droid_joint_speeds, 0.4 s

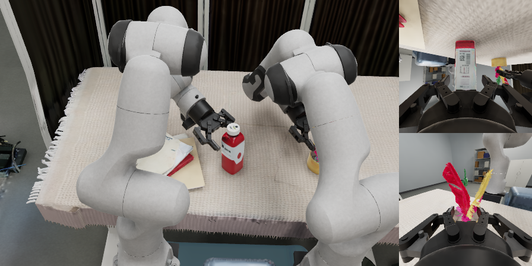R joints 25 53 -17 -90 -13 71 114, 417 -269 84, -82 -51 -26, -52 85 -1, 60. L joints -11 34 8 -117 -51 87 -65, 385 38 104, -64 -70 -33, 74 -67 0, 83. Camera -516 67 1098, 68 5 -73, 7 -100 0

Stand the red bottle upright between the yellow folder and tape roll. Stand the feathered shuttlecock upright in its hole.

[-0.01, 0.12, 0.01, 0.27, 0.01, -0.16, -0.03, 0.29, 0.07, 0.03, 0.02, 0.12, 0.06, -0.09, -0.05, 0.02]
